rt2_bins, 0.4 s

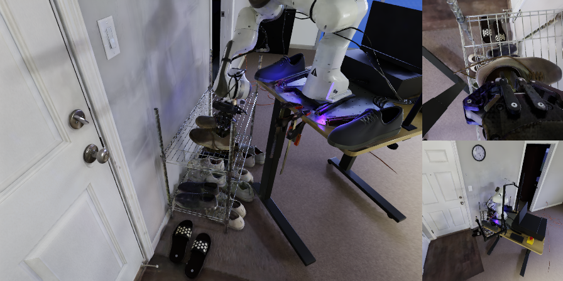R 369 -238 -231, 26 12 -96, 69 -71 10, 18. Camera 827 752 570, -29 -73 -62, -93 37 0

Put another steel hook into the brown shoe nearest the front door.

0 143 140 161 130 130 132 203
